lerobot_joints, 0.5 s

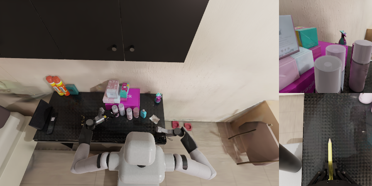R joints -19 56 -7 -118 14 16 59, 269 -128 12, 9 73 -67, 99 -12 0, 8. L joints 7 49 2 -92 -38 2 -47, 466 246 90, 62 -74 -26, -76 -64 -1, 48. Camera -100 29 1291, 55 -1 -84, 2 -100 2
{"right_j1.pos": -18.7, "right_j2.pos": 56.2, "right_j3.pos": -7.3, "right_j4.pos": -117.5, "right_j5.pos": 13.5, "right_j6.pos": 15.7, "right_j7.pos": 58.5, "right_grip.pos": 12, "left_j1.pos": 7.5, "left_j2.pos": 49.0, "left_j3.pos": 2.0, "left_j4.pos": -92.0, "left_j5.pos": -37.9, "left_j6.pos": 2.0, "left_j7.pos": -47.5, "left_grip.pos": 68}

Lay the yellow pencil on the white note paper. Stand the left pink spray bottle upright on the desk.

{"right_j1.pos": -18.3, "right_j2.pos": 56.2, "right_j3.pos": -5.0, "right_j4.pos": -119.0, "right_j5.pos": 15.3, "right_j6.pos": 19.7, "right_j7.pos": 57.4, "right_grip.pos": 0, "left_j1.pos": 12.8, "left_j2.pos": 50.5, "left_j3.pos": -2.1, "left_j4.pos": -96.8, "left_j5.pos": -39.5, "left_j6.pos": 3.0, "left_j7.pos": -46.5, "left_grip.pos": 5}
